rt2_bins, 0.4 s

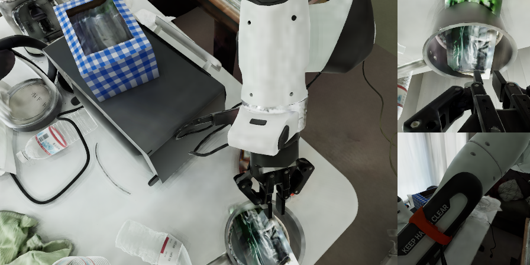R 535 664 142, 25 53 -81, -92 40 -3, 20. Camera 685 651 610, -26 -36 -89, -79 62 -2

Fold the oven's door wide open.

0 85 118 113 83 106 155 195
